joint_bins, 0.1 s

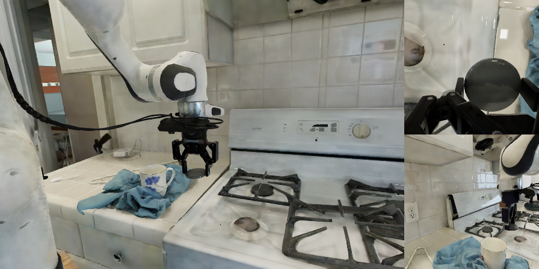R joints -9 -9 11 -145 2 135 -19, 438 13 111, -2 0 -100, -34 94 0, 68. Camera -29 -453 377, 72 66 -22, 67 -74 -6

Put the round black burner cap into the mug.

131 126 132 127 130 127 133 82
